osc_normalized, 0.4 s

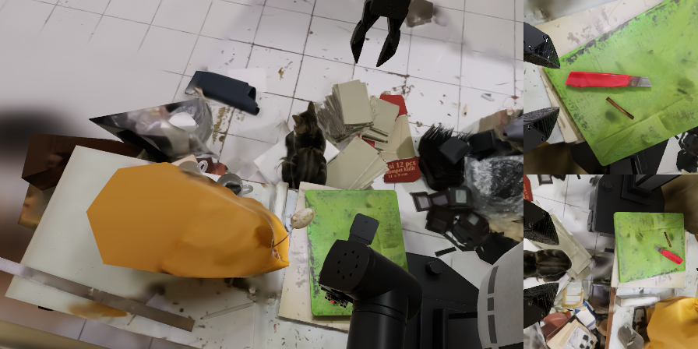R 342 -544 308, 5 48 -87, 99 8 10, 49. L 315 -16 144, -18 -3 -98, -95 27 16, 49. Camera 481 103 1050, 7 -38 -92, -98 -19 0

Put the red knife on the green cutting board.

[0.000, 0.000, 0.000, 0.000, 0.000, 0.000, -0.07, 0.020, 0.000, 0.021, 0.001, -0.012, -0.001, -0.09]
